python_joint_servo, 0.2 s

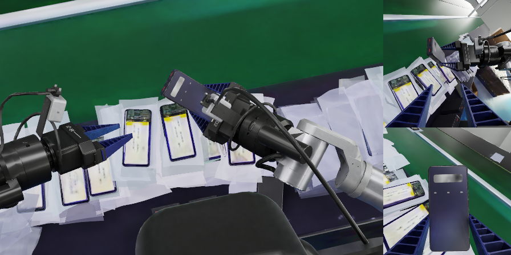R joints -13 -52 35 -127 -25 36 -85, 395 -83 185, 64 58 -50, 74 -65 20, 65. L joints -62 91 -82 -120 1 -23 -19, 336 88 291, 25 -88 -40, -62 -46 63, 51. Camera 130 -8 1152, 21 -4 -98, -21 -98 0
right.servo_j([-0.219, -0.906, 0.606, -2.214, -0.442, 0.634, -1.478])
right.gripper.move(0.065)
left.servo_j([-1.082, 1.584, -1.428, -2.086, 0.019, -0.409, -0.330])
left.gripper.move(0.051)

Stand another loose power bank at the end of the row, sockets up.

right.servo_j([-0.071, -0.835, 0.641, -2.308, -0.249, 0.513, -1.552])
right.gripper.move(0.024)
left.servo_j([-1.029, 1.594, -1.392, -2.105, 0.057, -0.396, -0.264])
left.gripper.move(0.050)
